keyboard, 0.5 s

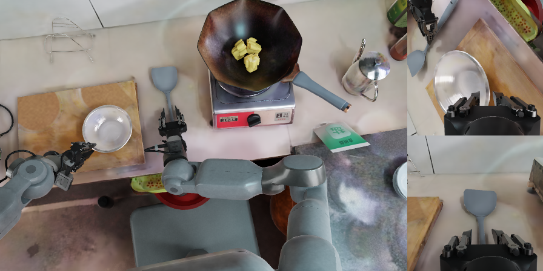R -118 1184 396, -16 51 85, 98 0 19, 40. L -357 1125 244, 26 85 46, -42 53 -74, 26. Camera 1194, 0 97 25, 100 0 0

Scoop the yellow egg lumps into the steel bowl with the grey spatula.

R> f9 s1 L> d2 f7 w4
